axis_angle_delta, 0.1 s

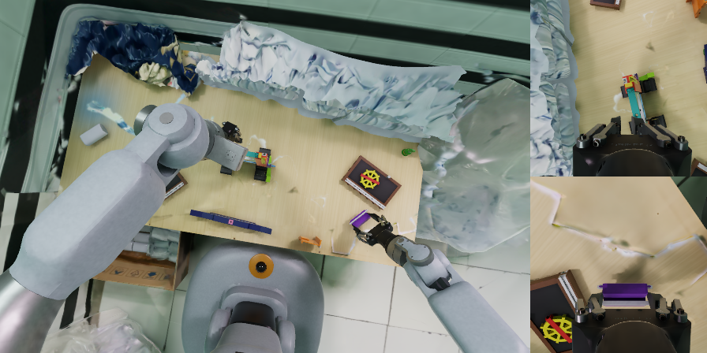R 430 -322 37, 28 27 -92, -72 70 -1, 65. L 585 108 299, 16 -19 -97, -94 28 -21, 17. Camera 473 15 987, 6 2 -100, 15 -99 -1

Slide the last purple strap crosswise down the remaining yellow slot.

right position: -0.6 0.1 -0.4; rotation: 0.58 0.33 0.74 0.7; gripper: 2.4
left position: 0.0 0.0 0.0; gripper: 1.7
